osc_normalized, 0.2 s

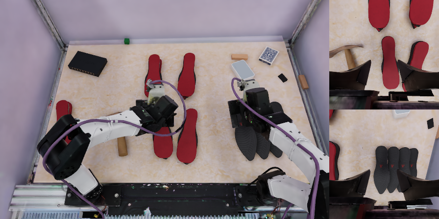R 279 -266 98, 66 -2 -75, 13 -98 15, 88. L 286 83 80, 69 2 -72, 0 -100 -3, 88. Camera -165 15 956, 49 3 -87, 1 -100 -3

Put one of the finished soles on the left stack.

[-0.002, -0.003, 0.004, 0.006, 0.002, -0.003, -1.00, 0.008, -0.013, -0.113, 0.019, -0.001, 0.006, -1.00]
